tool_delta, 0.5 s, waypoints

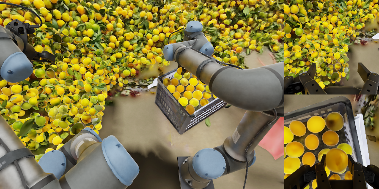R 260 776 725, 0 100 0, -29 0 96, 47. L -415 523 523, 1 88 47, 100 -2 2, 87. Camera 1125, 2 82 57, 100 -2 0

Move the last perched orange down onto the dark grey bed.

R329574500500500500482 L500500500500500500501
